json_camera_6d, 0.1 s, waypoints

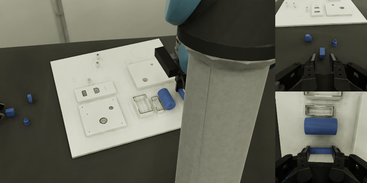R 133 5 939, 0 68 73, -36 -68 64, 46. L -385 52 882, 74 30 60, 26 70 -67, 29. Camera 716, 0 -68 -73
{"right": {"position": [0.133, 0.005, 0.939], "rotation": [-0.933, 0.264, -0.244, -0.359, -0.680, 0.639], "gripper": 0.046}, "left": {"position": [-0.385, 0.052, 0.882], "rotation": [0.617, -0.653, -0.440, 0.257, 0.696, -0.671], "gripper": 0.029}}

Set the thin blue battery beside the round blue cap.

{"right": {"position": [0.133, 0.002, 0.936], "rotation": [-0.933, 0.265, -0.243, -0.360, -0.681, 0.638], "gripper": 0.006}, "left": {"position": [-0.377, 0.018, 0.845], "rotation": [0.620, -0.648, -0.442, 0.258, 0.701, -0.665], "gripper": 0.029}}
